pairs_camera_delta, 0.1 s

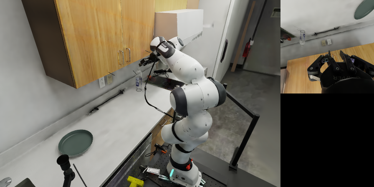R 15 -216 1180, -66 28 70, -67 22 -71, 43. Camera 1145, 0 -86 -51

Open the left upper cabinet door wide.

position x=-44 y=-44 z=-37 rotation rx=+4.9 ry=-4.2 rz=-5.8 grip=-1
